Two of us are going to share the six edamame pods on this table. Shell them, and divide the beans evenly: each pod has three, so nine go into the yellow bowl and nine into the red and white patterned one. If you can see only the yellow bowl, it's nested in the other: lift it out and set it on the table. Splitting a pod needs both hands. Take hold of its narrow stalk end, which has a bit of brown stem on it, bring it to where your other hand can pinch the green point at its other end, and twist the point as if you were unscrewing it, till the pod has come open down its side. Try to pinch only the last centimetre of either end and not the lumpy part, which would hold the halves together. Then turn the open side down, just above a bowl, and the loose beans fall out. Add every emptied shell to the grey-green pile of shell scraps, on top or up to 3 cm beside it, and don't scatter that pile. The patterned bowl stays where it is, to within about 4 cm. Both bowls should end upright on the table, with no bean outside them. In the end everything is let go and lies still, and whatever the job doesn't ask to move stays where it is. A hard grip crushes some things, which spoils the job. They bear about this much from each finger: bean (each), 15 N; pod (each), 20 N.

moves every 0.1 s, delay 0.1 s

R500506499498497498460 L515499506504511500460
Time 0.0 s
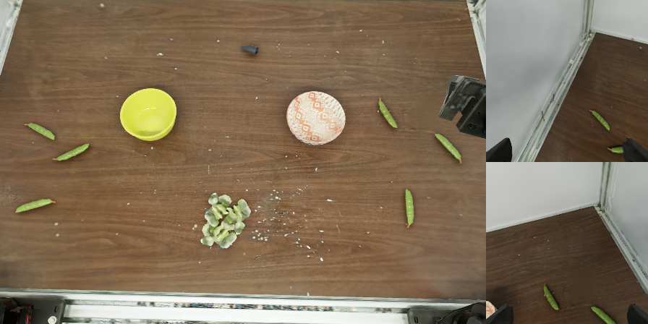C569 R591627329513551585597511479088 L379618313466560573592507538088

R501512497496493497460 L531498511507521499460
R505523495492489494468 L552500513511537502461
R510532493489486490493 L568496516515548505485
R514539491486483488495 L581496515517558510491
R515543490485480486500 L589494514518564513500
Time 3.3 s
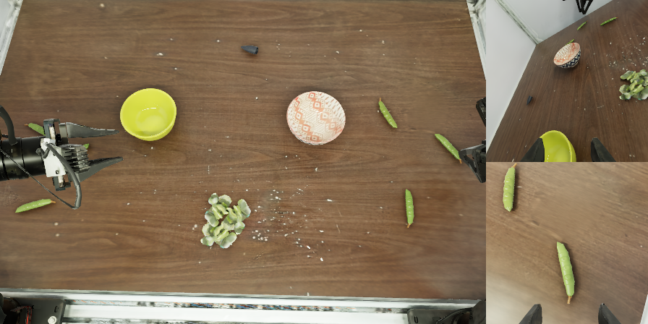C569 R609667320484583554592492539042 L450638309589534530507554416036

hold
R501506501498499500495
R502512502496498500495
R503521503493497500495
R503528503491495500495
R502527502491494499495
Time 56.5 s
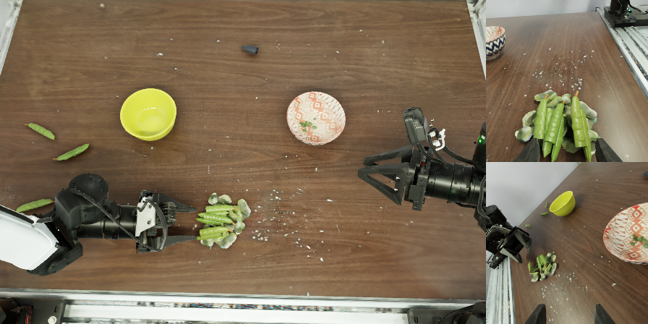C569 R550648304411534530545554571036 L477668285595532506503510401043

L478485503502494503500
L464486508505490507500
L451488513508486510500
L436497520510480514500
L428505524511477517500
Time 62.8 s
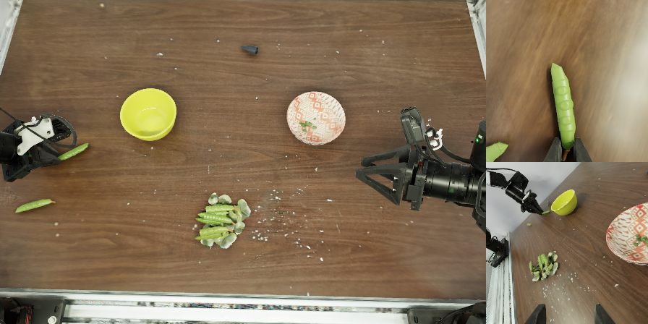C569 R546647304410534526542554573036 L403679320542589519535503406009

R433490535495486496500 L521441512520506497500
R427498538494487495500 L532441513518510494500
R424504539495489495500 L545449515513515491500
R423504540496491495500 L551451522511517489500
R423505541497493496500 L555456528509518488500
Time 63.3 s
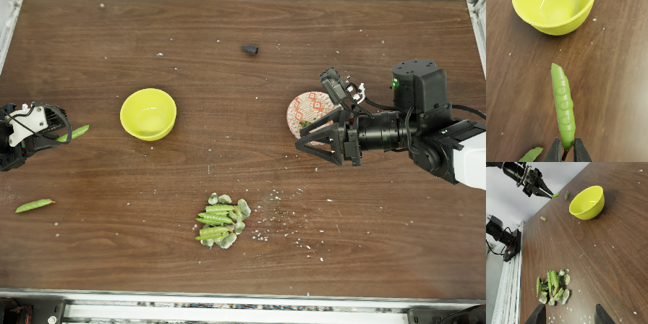C569 R517646319408538502525557578036 L414661325550581530524520405009

R423506539498494497500 L558465528505519488500
R422509538499496498500 L560479527500519488500
R422511537500497498500 L561487526498518488500
R425512534501498499500 L554499523495515488500
R429512531502499500500 L548508520492513489500
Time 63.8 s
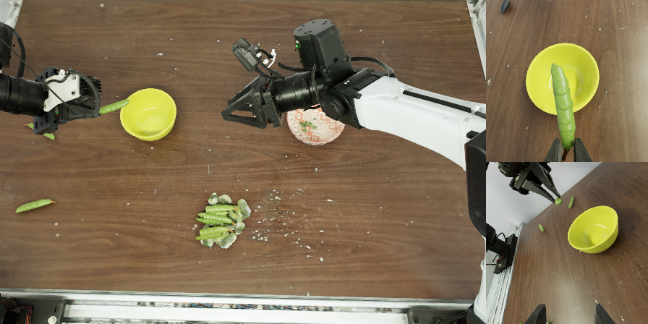C569 R486651334408538492516555582036 L436656336565574517504519402009

R442511523502500500500 L533515514490508491500
R451511518501500500500 L522518510490505492500
R466508511 L512512504492503494500
R476505508 L507505503495501495500
R487501504499503499500 L506496503498501496500
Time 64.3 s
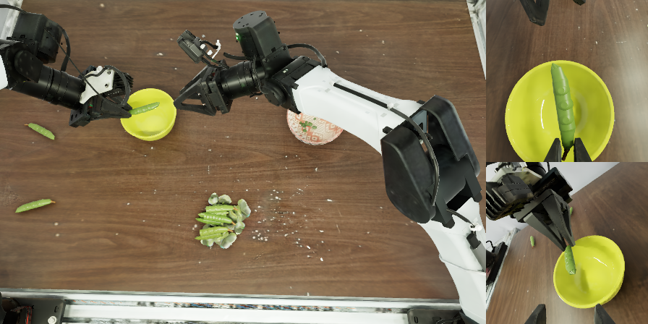C569 R468657341408537489511553584036 L443667339569572502498504400009

R492497504499503499500 L505490504501501496500
R494495504500503499500 L504489504501501496500
R495495504500503499500 L504490504501501497500
R495496504500503499500 L504491504501501497500
R495497503500503499500 L504491503502501497500
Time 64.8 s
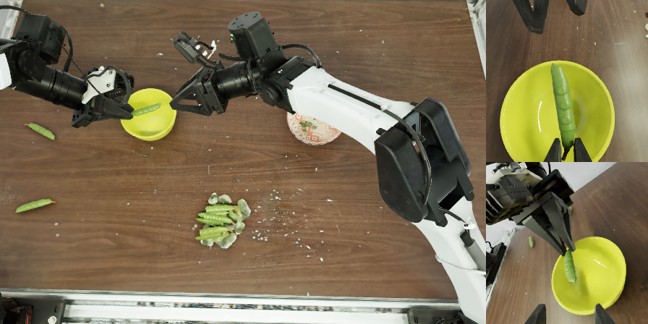C569 R467657341408537489511553584036 L444666339570571501498503400009

R495497503 L503492503502501497500
R497498501 L502494502
L501495502
L501497501
hold
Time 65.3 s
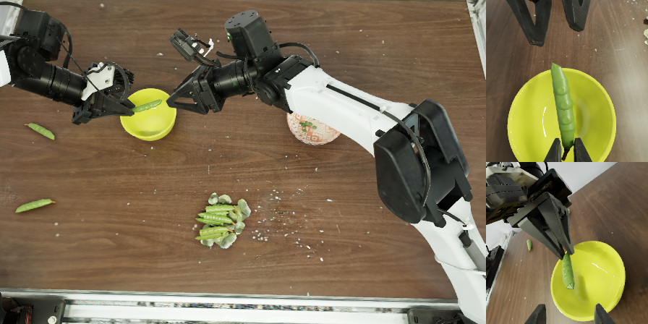C569 R466656342408538491514553584036 L445664340572569501497504400009

hold
hold
R498501500493502500495
R495503500486505499495
R489505499474508498495
R485506498466511498495
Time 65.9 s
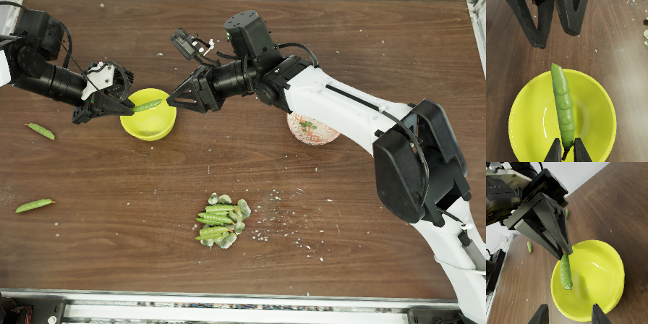C569 R465657342408537491517560578031 L445664340572569501497504400009

R483506496456515497495
R484505494448517496495
R487501496449517496495
R490497500453517496495
R494495501463513497500
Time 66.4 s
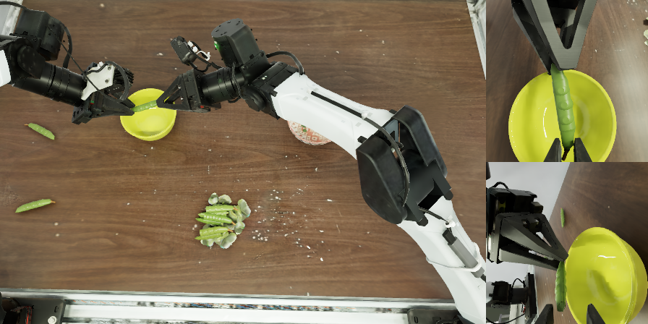C569 R460660341407536489531590530022 L445664340572569501497504400009

R496495501471511498500
R497496500482507499500
R498498499489504500500
R498499499495501500500
R498498499
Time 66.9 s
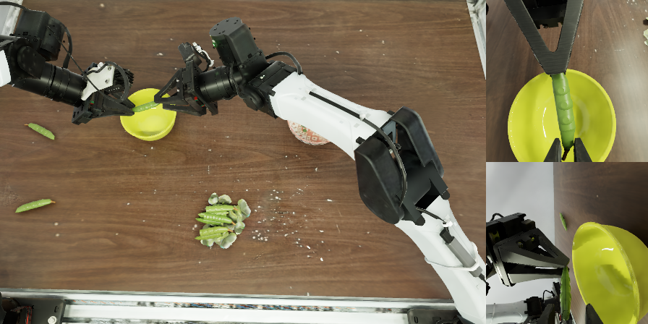C569 R459659341407535489535594504021 L445664339572569501497504400009

R498498499
R499498499
R499499498
R499499498
R499499499
hold
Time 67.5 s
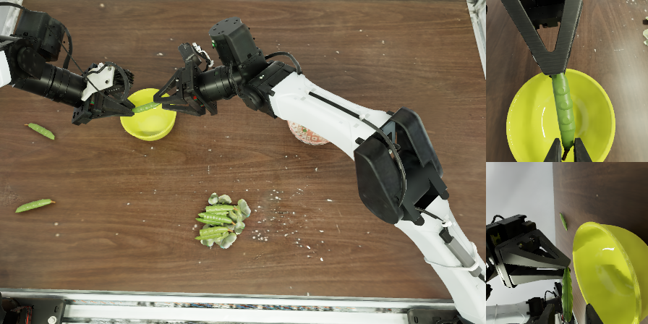C569 R459659341407535489535594504021 L445665339572569501497504400009

hold
hold
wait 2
R500501499503499501495
R500501498506498501495
R500501499506498501495
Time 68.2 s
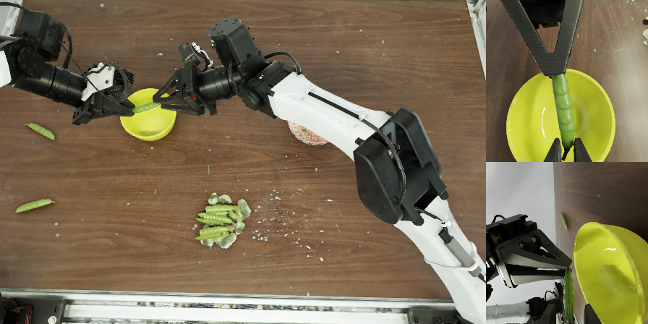C569 R459659341407535489534594504017 L445665339572569501497504400009

R500501499505498501495
R500501499504498501495
R500501498503499501495
R500501499503499501495
R500501499502499501495
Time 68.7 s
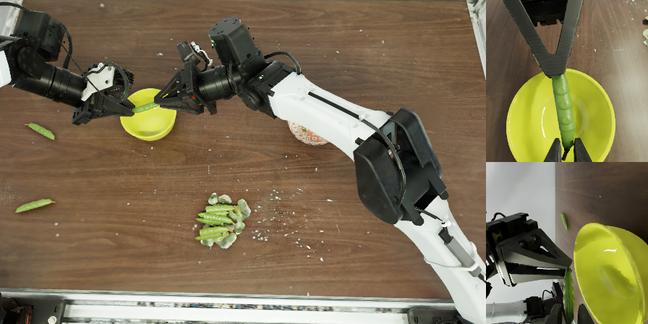C569 R459659341407535489534594508007 L445665339572569501497504400009

hold
hold
R500501499510496501500
R501501499519493502500
R501501499535487504508
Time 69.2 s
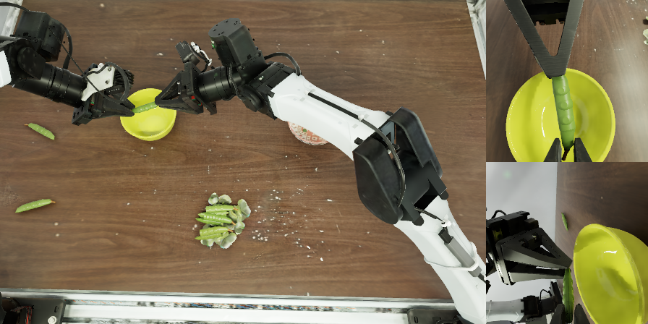C569 R459659341407534489532593516006 L444665339572569501497504400009

R501502500547483506500
R501502500558479507500
R501503501564477508500
R501503502568476508500
R501503502570475509500
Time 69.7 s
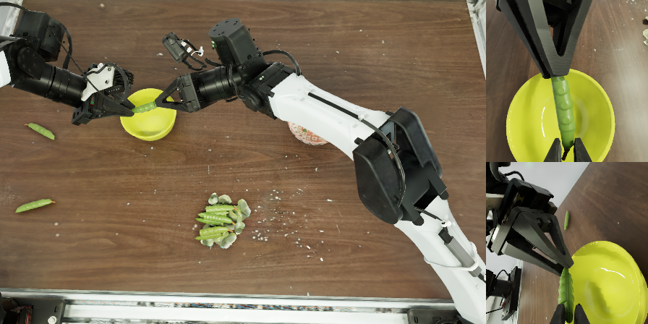C569 R459659341407535490516565574006 L444665339572569501497504400009

R501503503571475509500
R501503503571475509500
R500502504569476509500
R500502504568476508500
R500502504557480507500
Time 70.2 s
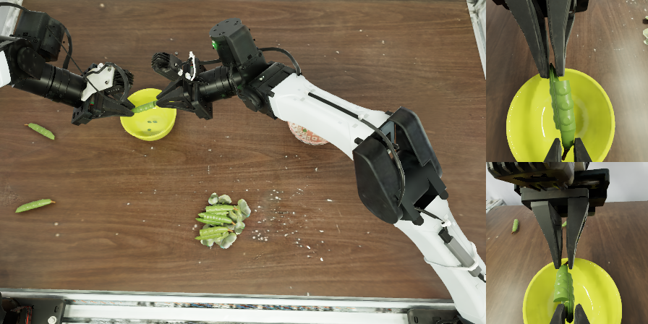C569 R459660342407535491486489598006 L444665339572569501497505400009

R500502504546484505500
R501501503529490503500
R501501503516494501500
R501501502507497500500
R501501502
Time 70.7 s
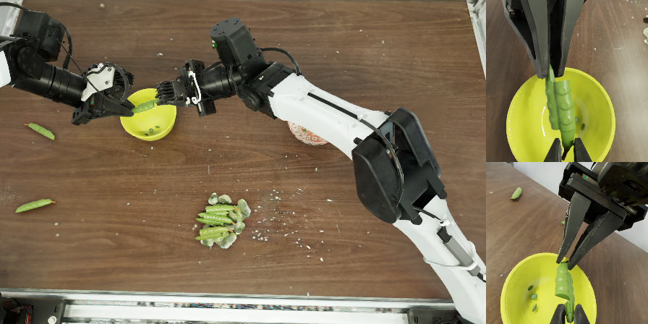C569 R459660343407535492474451583006 L444665339572570501497505400009

R501501502
R501502502
R501501502
R502502501
R502502501
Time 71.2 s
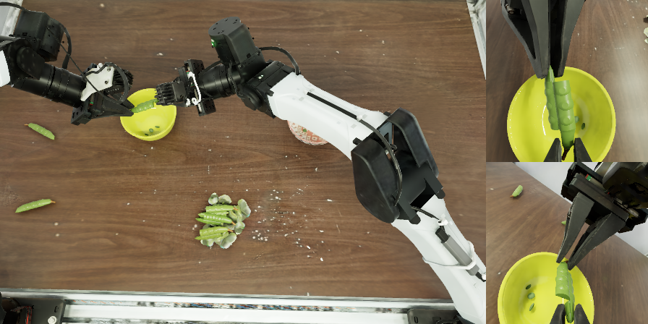C569 R458660343407535491473450582006 L444665339572570501497505400009

R502502501
R502502501
R501502500
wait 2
L500499500500500500527
L500499500500499500527
L500498500500500500519
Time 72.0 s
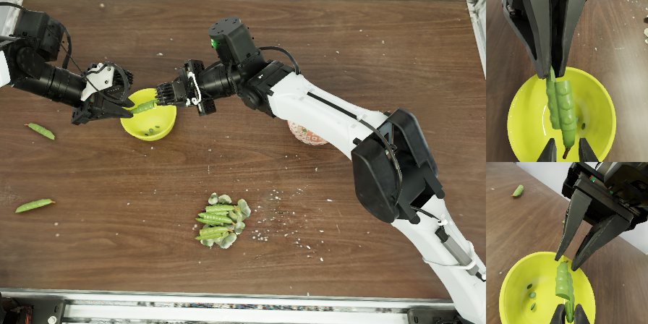C569 R459661342407536491473451583006 L444665340572570501498505400034

R500498501 L499498500
R499496501 L491492498501498500500
R499496501 L483486498502496500500
R502484501502501504500 L472485497499488504500
R504473501503503506500 L463489495494481508500
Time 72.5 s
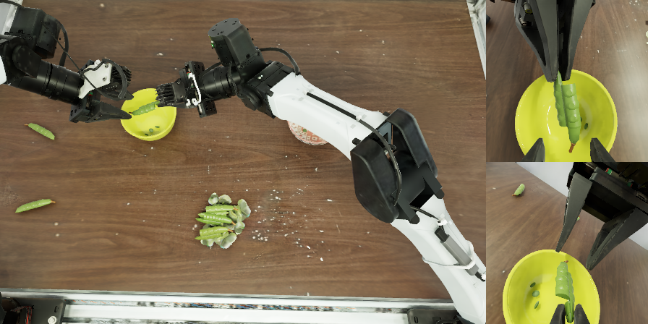C569 R459661342407536490473453584006 L442660341572569506500509400035

R514462493501505506500 L455498492484469512500
R521444485501507507500 L450506491477460516500
R529428474500509509500 L446512490470450516500
R531422468501510511500 L443515489467443516500
R533436461499510510500 L442518488466438514500
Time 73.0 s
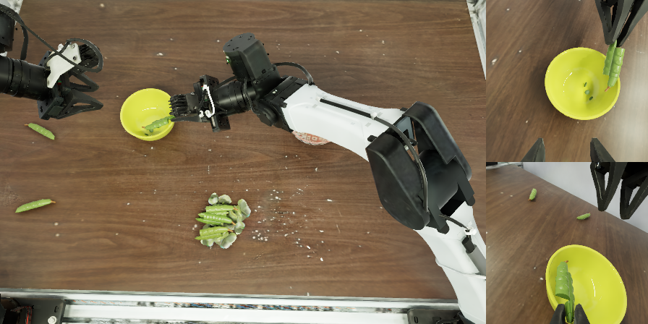C569 R469657332407536491477463590006 L428654341558578522543494410035

R534456458496510509500 L441521486466434513500
R533475454494510507500 L441524485468432512500
R532484449493509506500 L441524484469430512500
R530486448493508507500 L440526484472429512500
R529484450494508508500 L440525484475428512500
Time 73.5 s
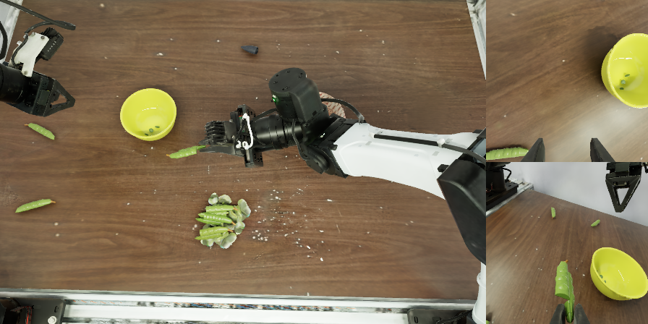C569 R484655310406534494486477596006 L412657340530591527592479468035

R529488453493508508500 L440526484479428513500
R528495454492507507500 L441527484481428514500
R524506461490508505500 L446531485483430516500
R520515468489508503500 L451536485484431516500
R513519480489508502500 L461537488487439516500
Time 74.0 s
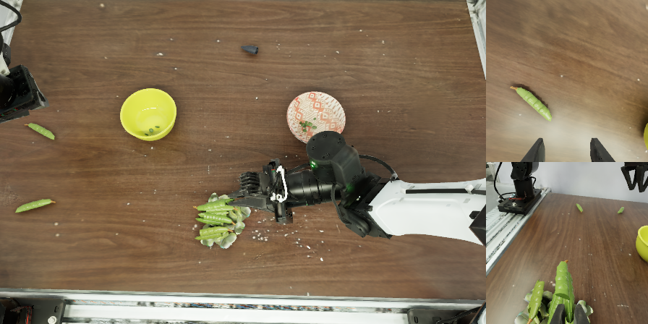C569 R496662289406533493491495599006 L398662339501598522587488548035

R508521489490508501500 L470534491490447516500
R504521497492507500500 L480525492493460514500
R503520499493507498500 L488520493494471512500
R501509500497506500500 L488515492494481510500
R500501501500504501500 L486512491494489509500
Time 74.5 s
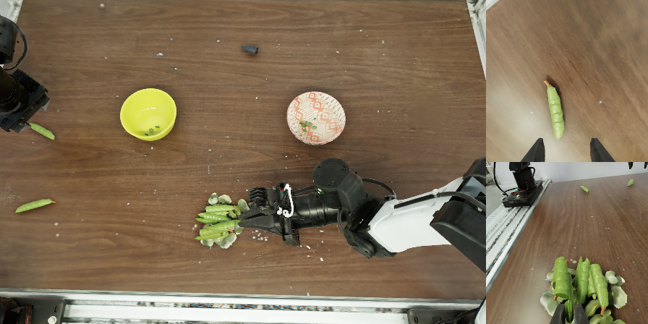C569 R498670286406534493496510599006 L395670339487598514556496583035

R500499501502503501500 L486511491493494509500
R501499501502503501500 L486510490493497509500
R501499501503503501500 L486510490493498509500
R501499501503503501500 L487511490492499509500
R501500501503502500500 L488510491493499508500
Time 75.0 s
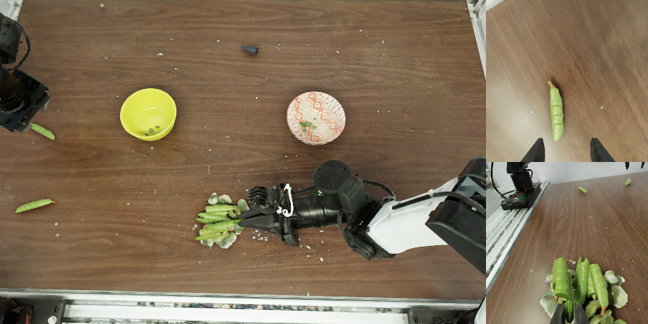C569 R499670286406533494498510599006 L394671338484598512552498586035

L491506493495500506500
L494501496498500504500
L496498499
L498498500
hold
